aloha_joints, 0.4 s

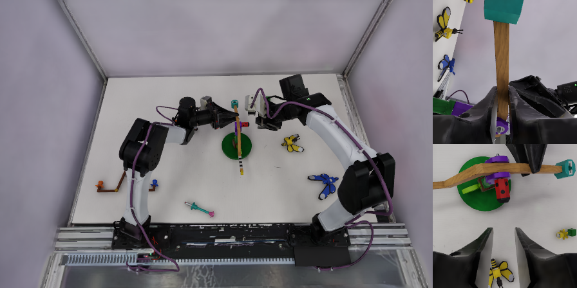R joints 18 93 80 -45 -33 -61, 354 -114 192, 25 67 -70, 96 -9 25, 27. L joints -23 126 69 49 51 -106, 415 -31 147, 28 -95 -10, 41 3 91, 12. Camera -150 17 968, 48 2 -88, -1 -100 -3
[-0.397, 2.206, 1.196, 0.852, 0.884, -1.845, 0.13, 0.321, 1.615, 1.404, -0.780, -0.581, -1.071, 0.31]

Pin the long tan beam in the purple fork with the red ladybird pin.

[-0.406, 2.168, 1.126, 0.849, 0.820, -1.934, 0.00, 0.323, 1.603, 1.476, -0.843, -0.598, -1.081, 0.31]
